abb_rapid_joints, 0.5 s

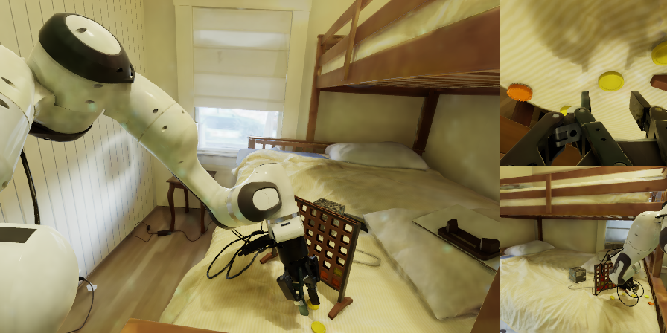R joints 51 55 -59 -124 25 143 84, 499 -196 163, -19 -49 -85, 96 -26 -7, 43. Camera 30 -280 641, 83 47 -30, 51 -86 5
MoveAbsJ [50.9,54.9,-59.3,-124.0,25.5,142.7,84.5], vmax, fine, tool0;
g_MoveTo 43.5;

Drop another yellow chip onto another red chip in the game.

MoveAbsJ [52.6,68.9,-60.5,-115.9,22.2,135.4,95.1], vmax, fine, tool0;
g_MoveTo 43.7;
